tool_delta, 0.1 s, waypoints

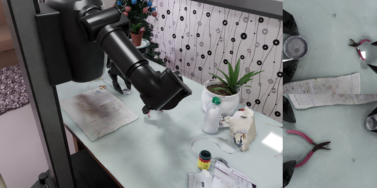R 61 778 1062, -20 82 54, 94 0 35, 76. L -92 791 1286, 44 71 -55, -78 0 -63, 48. Camera 803, 0 53 85, 100 0 0

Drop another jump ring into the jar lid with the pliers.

R506512508502500497515 L500501500501500499492
